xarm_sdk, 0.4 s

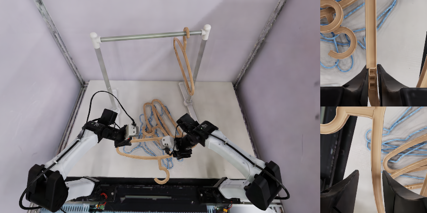R 159 -91 163, -17 55 -82, 96 28 -2, 36. L 224 143 138, 8 -69 -71, -99 -12 0, 12. Camera -116 -4 958, 57 0 -82, 1 -100 1
right.set_servo_cartesian([158.6, -91.1, 162.7, -178.7, -35.3, 105.4])
right.set_gripper_position(354)
left.set_servo_cartesian([224.2, 143.3, 138.2, -179.8, -44.4, -83.5])
left.set_gripper_position(116)

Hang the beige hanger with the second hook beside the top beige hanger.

right.set_servo_cartesian([142.4, -136.6, 211.4, -180.8, -39.4, 97.6])
right.set_gripper_position(299)
left.set_servo_cartesian([234.1, 137.6, 145.4, -186.0, -47.6, -73.1])
left.set_gripper_position(0)
